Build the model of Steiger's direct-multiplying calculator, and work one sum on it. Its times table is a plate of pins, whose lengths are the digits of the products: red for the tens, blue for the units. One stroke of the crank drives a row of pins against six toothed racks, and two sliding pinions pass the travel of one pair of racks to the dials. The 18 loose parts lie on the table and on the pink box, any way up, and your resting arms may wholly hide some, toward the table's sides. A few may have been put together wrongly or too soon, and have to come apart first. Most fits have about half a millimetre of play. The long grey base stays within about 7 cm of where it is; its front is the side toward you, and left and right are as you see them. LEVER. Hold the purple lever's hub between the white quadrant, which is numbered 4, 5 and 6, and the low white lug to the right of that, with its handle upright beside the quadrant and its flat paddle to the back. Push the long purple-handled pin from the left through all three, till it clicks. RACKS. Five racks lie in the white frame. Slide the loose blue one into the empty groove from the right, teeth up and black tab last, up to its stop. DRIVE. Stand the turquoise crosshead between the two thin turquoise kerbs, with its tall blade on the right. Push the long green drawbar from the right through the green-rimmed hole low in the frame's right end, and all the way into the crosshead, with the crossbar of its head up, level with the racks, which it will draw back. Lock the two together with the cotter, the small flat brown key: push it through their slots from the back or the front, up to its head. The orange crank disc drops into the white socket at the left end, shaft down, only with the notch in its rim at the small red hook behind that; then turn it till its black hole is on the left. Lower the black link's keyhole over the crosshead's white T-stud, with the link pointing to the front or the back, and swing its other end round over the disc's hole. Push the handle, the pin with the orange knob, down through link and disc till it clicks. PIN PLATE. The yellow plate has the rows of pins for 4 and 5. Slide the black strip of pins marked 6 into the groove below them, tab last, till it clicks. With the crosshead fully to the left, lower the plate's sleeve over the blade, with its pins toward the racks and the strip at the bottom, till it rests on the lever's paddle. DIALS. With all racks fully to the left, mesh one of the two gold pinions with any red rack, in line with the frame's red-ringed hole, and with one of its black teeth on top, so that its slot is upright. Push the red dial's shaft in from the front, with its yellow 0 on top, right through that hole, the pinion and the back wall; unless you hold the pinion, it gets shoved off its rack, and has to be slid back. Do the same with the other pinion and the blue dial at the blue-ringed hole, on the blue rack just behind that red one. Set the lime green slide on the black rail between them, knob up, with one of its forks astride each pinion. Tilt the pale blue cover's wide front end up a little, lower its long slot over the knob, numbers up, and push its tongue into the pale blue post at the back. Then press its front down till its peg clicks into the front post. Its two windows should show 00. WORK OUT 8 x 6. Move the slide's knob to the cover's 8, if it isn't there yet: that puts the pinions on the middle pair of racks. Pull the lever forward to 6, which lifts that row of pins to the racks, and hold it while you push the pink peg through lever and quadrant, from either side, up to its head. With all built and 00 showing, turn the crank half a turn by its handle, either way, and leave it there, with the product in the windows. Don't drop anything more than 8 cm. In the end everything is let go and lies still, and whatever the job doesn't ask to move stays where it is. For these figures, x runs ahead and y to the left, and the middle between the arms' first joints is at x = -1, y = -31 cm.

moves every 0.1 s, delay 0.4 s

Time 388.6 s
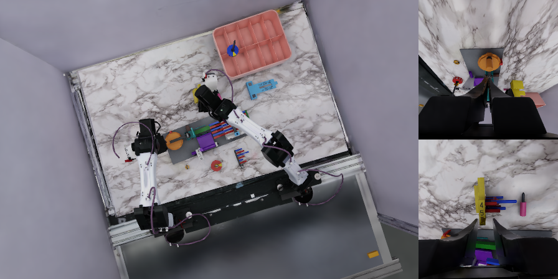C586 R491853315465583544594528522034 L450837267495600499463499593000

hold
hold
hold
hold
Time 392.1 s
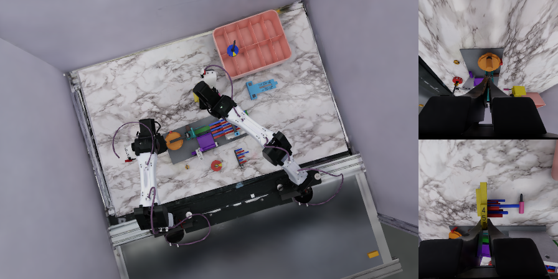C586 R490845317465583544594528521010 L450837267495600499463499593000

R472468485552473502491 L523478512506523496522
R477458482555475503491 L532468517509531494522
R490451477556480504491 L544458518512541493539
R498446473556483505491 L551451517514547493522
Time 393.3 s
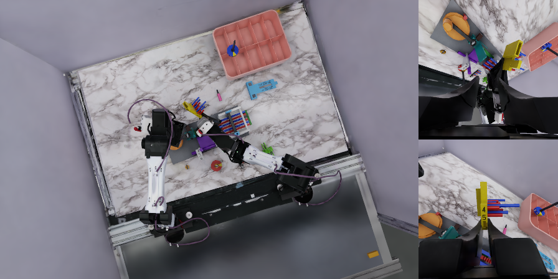C586 R490827298431514571565467569010 L473808280512594531529467590041

R515491483512499501491 L524486500510521500500
R511498485508498500491 L521493504509516500500
R506502488506498500491 L516504503505511500500
R504504490504498500491 L513508505503508500500
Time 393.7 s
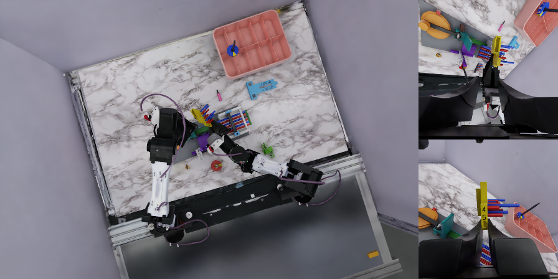C586 R499820291430497572565454561010 L483797280523589539554455571041

R502504492503498500491 L509508505502505499500
R501504492502497500491 L507506504502504499500
R500506492502497499491 L507504504502504499500
R500506492502497499491 L507503503502504499500
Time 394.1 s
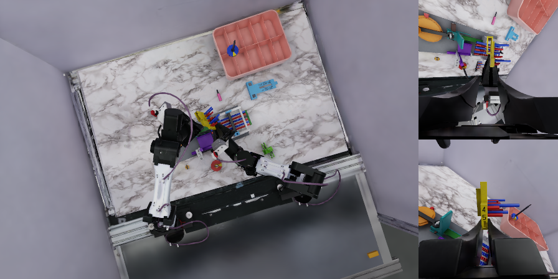C586 R502818289431491572565450557010 L488794280527587541563451561041

R499505493502497499491 L507502503502504499500
R498503495 L507502503502504499500
R498502497 L506502502502504499500
R498503498 L504502502501503500500
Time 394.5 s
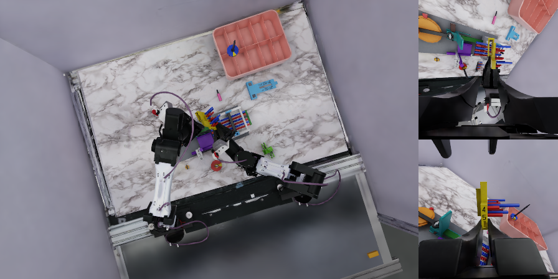C586 R503818288431490571565450557010 L488795281527587541563452561041

R498505499 L502501501
R498506499
R498506500
R499506500
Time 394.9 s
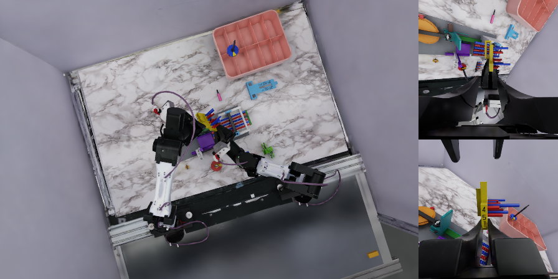C586 R503817287430489571566449556010 L489796281529586541564450559041

R499505500
R500503500
hold
hold
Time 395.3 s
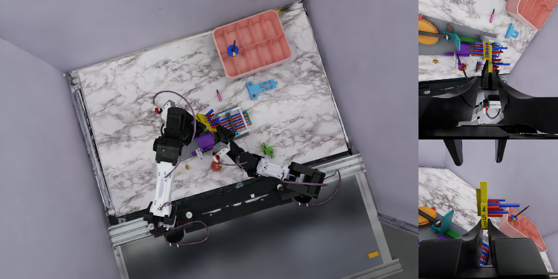C586 R503817287430489570565449557010 L490796281529586541565450558041

L499498500
L499498500
L499498500
L501500504502500500500
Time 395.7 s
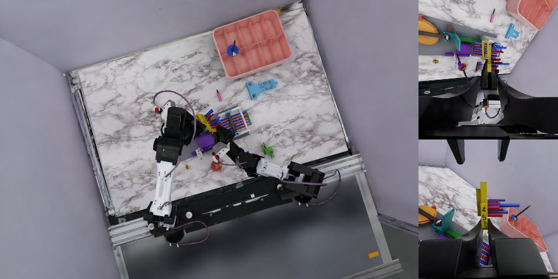C586 R502818287429489570564449557010 L490796281529586541565451558041

L502502507
L505507511503500500500
L507513513
L508519513
L507525512
L505526510
L503523509498498501500
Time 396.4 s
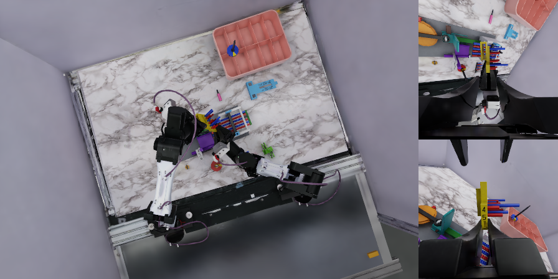C586 R503818287429489570564449557010 L491796283530585543565449556041

L501519507498497501500
L500517505498497501500
L499515502498497501500
L499513501498497501500
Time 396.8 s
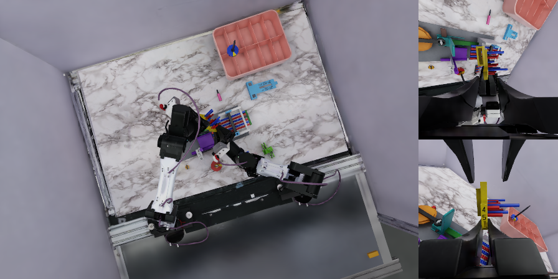C586 R503818287429489570564449557010 L493801285531585543566448555041

L499509501498497501500
L498508501498497501500
L498507500498498501500
L498507500498498501500
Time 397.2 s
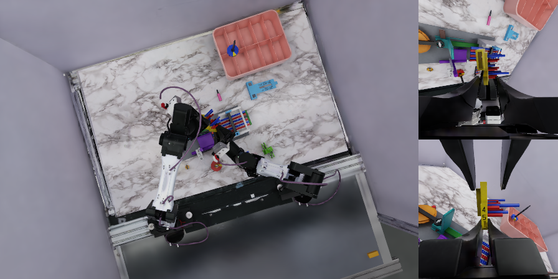C586 R502818287429490570564449557010 L494804286531585542566449555041

L498507500
L498507500
L499505500
L499502500
hold
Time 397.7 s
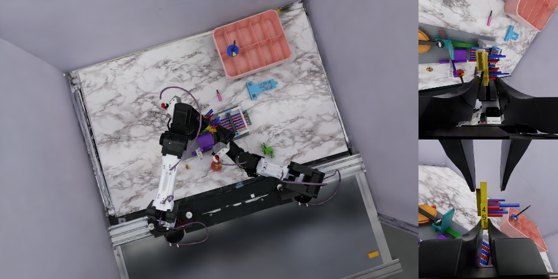C586 R502818287429490570564449557010 L494804286530585542566449556041

hold
hold
L500500500500500500460
L500500500500500500460
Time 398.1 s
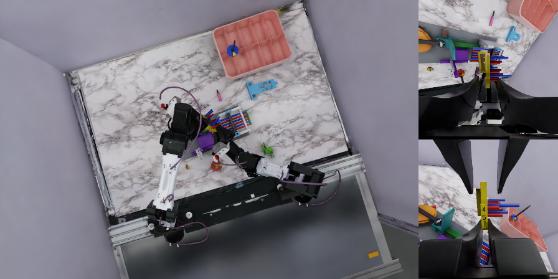C586 R503818287429490570564449557010 L494806286529586541565450557041

L500500500500500500473
L500500500500500500491
L500500500500500500491
L500500500500500500491
hold
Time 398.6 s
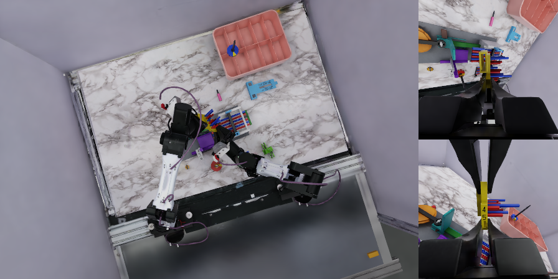C586 R503818287429490570564449557010 L493806286529586541565450557010

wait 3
R500500500500500500515
R500500500500500500515
R500500500500500500514
hold
R504501496
R507502492
R512502488
